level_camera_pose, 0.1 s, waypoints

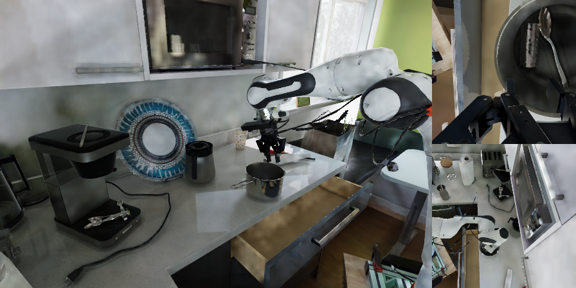R 242 402 854, 18 95 -25, -62 31 72, 42. Camera 561, 0 36 93, 100 0 0
R560600464518595475438531572042

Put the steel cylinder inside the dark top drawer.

R557602465521595475437532571042
